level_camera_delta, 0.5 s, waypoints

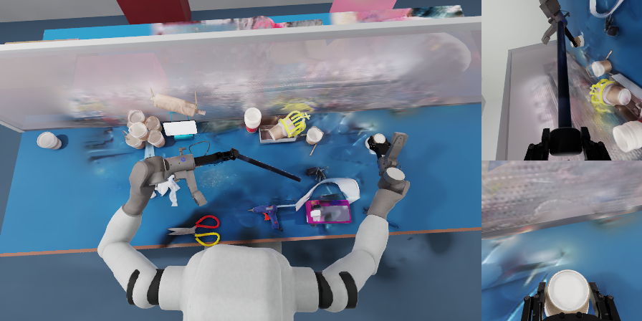R 612 1063 406, 19 50 84, 98 0 -22, 56. L -42 803 254, 93 25 26, -28 96 8, 40. Camera 1119, -2 96 28, 100 2 0

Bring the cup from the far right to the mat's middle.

R499483500500500500459 L500500500500500500460
